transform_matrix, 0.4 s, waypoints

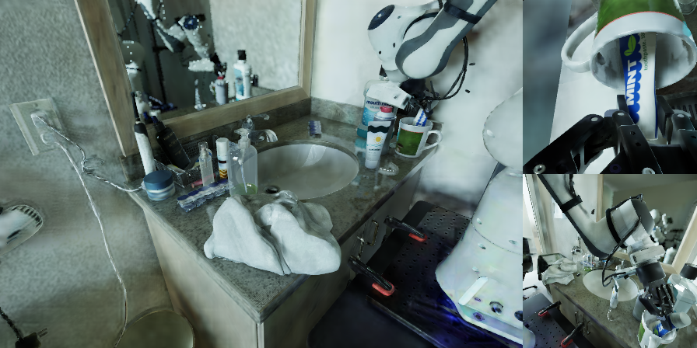R 268 -403 141, -30 -59 -75, 89 -45 0, 30. Camera 65 528 396, 61 -62 -50, -72 -69 -2
matrix: 0.332 0.895 -0.300 0.268 0.669 -0.447 -0.594 -0.403 -0.666 -0.003 -0.746 0.141; gripper: 0.030

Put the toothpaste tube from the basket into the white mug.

matrix: 0.335 0.893 -0.300 0.269 0.667 -0.450 -0.595 -0.404 -0.666 -0.001 -0.746 0.124; gripper: 0.000
